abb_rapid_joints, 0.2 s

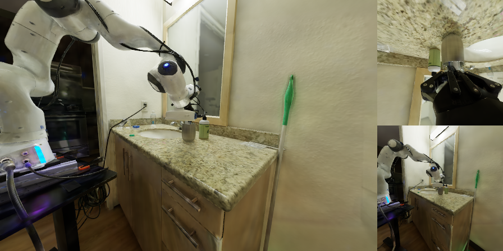R joints -52 25 -9 -109 78 128 -123, 467 -526 135, 80 8 -59, -11 99 -1, 9. Camera -176 -797 202, 91 39 -14, 40 -92 3
MoveAbsJ [-51.7,24.8,-9.4,-109.0,78.1,128.1,-122.9], vmax, fine, tool0;
g_MoveTo 8.9;

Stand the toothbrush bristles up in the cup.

MoveAbsJ [-51.6,25.2,-9.0,-109.0,80.6,129.9,-125.5], vmax, fine, tool0;
g_MoveTo 0.0;
